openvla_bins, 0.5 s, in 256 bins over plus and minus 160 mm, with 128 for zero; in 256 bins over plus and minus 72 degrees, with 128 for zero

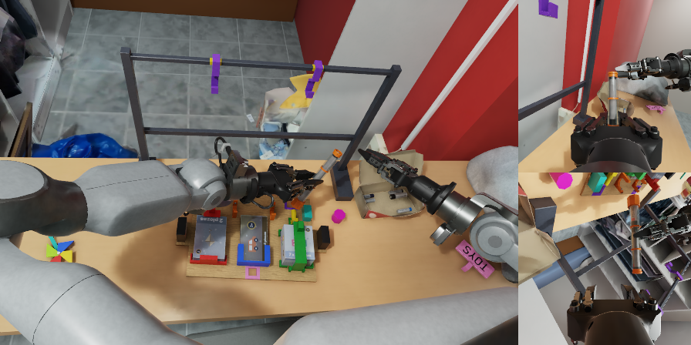R 243 -46 863, -69 -56 46, -59 6 -81, 50. L 132 14 871, 86 -6 50, 41 67 -62, 21. Camera 873, 14 -55 -83

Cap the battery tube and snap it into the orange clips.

124 157 161 98 156 111 141 128 128 128 128 128 128 23
